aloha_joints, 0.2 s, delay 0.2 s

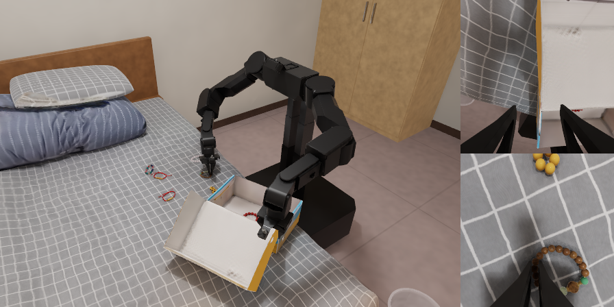R joints -37 39 71 -91 -44 16 52, 370 -119 8, 14 34 -93, 93 -36 1, 7. L joints 81 -54 -88 50 95 21 -84, 510 531 237, -3 -7 -100, 44 -90 5, 49. Camera 1067 1112 1097, -46 -69 -56, -83 55 0
[1.421, -0.950, -1.543, 0.871, 1.665, 0.363, -1.470, 0.49, -0.638, 0.673, 1.242, -1.593, -0.766, 0.278, 0.911, 0.07]

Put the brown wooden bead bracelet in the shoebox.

[1.421, -0.950, -1.543, 0.871, 1.665, 0.363, -1.470, 0.50, -0.718, 0.678, 1.173, -1.821, -0.896, 0.139, 1.160, 0.00]
